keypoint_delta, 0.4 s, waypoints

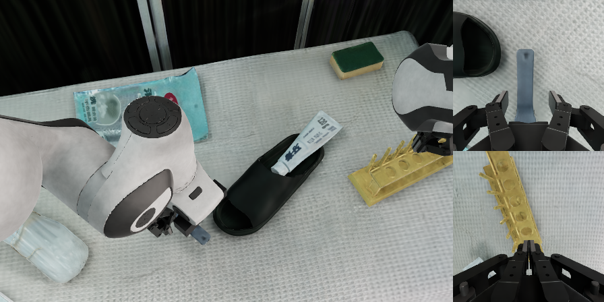R 334 676 397, 0 100 0, 14 0 -99, 2. L -87 786 307, 0 100 0, -66 0 -75, 55. Camera 849, 0 87 49, 100 0 0

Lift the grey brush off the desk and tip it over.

R500500500501500496500500504 L504522505500501501501500500
